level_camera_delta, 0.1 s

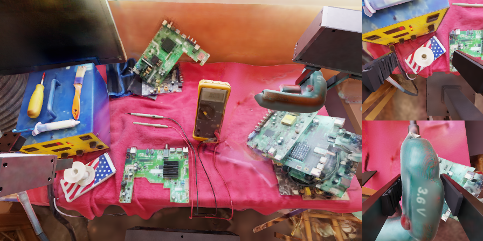R 299 325 261, 6 99 16, 95 -1 -33, 47. L -284 348 86, 1 95 31, 100 0 -4, 75. Camera 529, -2 89 46, 100 2 0

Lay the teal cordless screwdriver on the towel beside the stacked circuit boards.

R463501461501534501454 L500500500500500500499
